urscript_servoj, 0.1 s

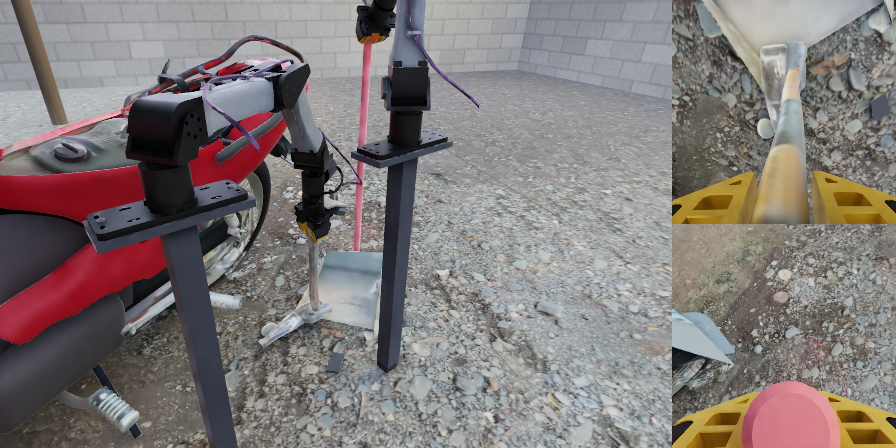R joints -37 92 68 -19 -13 -11, 380 -474 779, 70 -25 -67, -35 -94 -1, 23. L joints -59 180 122 -28 -2 27, 253 -180 308, 8 -4 -100, -99 -7 -7, 23. Camera -531 367 853, 69 -55 -47, -62 -78 0
servoj([-0.6539, 1.6101, 1.1880, -0.3301, -0.2340, -0.1914]) # right
rq_move(191) # right
servoj([-1.0364, 3.1449, 2.1370, -0.4887, -0.0423, 0.4694]) # left
rq_move(192) # left

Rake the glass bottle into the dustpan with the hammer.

rq_move(255) # right
servoj([-1.0185, 2.9527, 1.8748, -0.4603, -0.0498, 0.6740]) # left
rq_move(255) # left
